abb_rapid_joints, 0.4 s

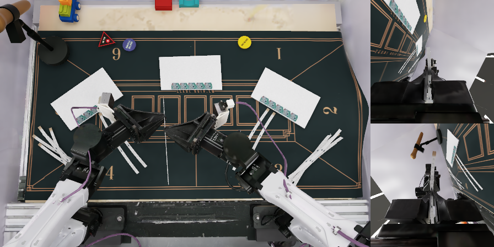R joints 43 86 38 35 -13 106, 269 48 208, 54 81 -23, -39 0 -92, 8. L joints -19 74 27 31 27 -99, 306 82 192, 64 -72 -28, 41 0 91, 8. Camera 209 17 813, 12 -1 -99, -1 -100 1
T_ROB_R: MoveAbsJ [43.3,85.8,37.7,34.8,-12.7,105.9], vmax, fine, tool0;
T_ROB_R: g_MoveTo 8.3;
T_ROB_L: MoveAbsJ [-19.3,74.3,26.6,30.7,26.6,-98.9], vmax, fine, tool0;
T_ROB_L: g_MoveTo 8.3;

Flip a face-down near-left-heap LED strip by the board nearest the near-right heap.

T_ROB_R: g_MoveTo 1.0;
T_ROB_L: MoveAbsJ [-19.3,74.3,26.6,30.7,26.6,-98.6], vmax, fine, tool0;
T_ROB_L: g_MoveTo 30.2;
